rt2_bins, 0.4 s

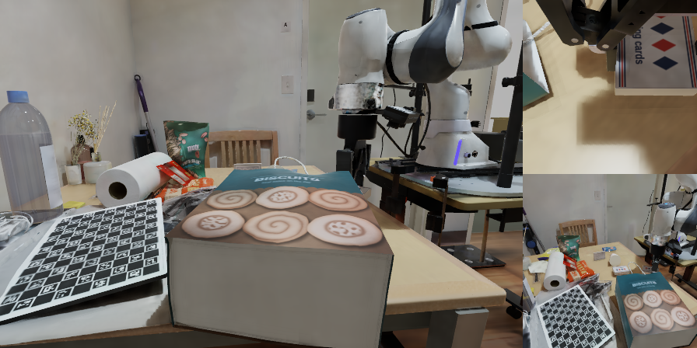R 421 258 60, 0 0 -100, -69 -73 0, 65. Camera 694 808 230, -14 -97 -21, -99 14 -1

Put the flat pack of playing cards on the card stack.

0 151 98 134 129 128 164 184
